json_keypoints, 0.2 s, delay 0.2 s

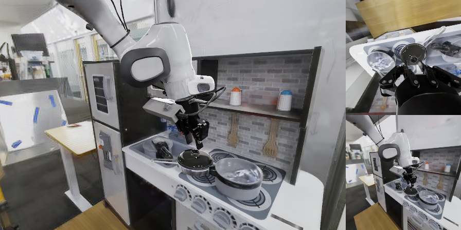R 623 -211 174, 27 -7 -96, 26 97 0, 44. Camera 196 -467 405, 75 60 -27, 62 -78 -2
{"arm": {"points": [589.7, -201.8, 288.6, 614.5, -241.4, 173.6, 630.8, -179.9, 173.5]}}

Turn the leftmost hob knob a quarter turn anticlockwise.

{"arm": {"points": [557.7, -195.0, 309.2, 579.5, -233.4, 193.1, 595.2, -171.5, 193.1]}}
